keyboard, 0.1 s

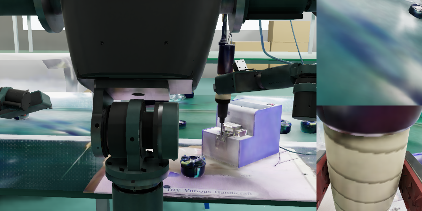R 170 147 921, -42 23 88, 90 -1 43, 38. L -416 277 1219, 7 35 93, 96 -27 3, 86. Camera 366, 0 21 98, 100 0 0

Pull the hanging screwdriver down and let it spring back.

R> a1 f5 x12
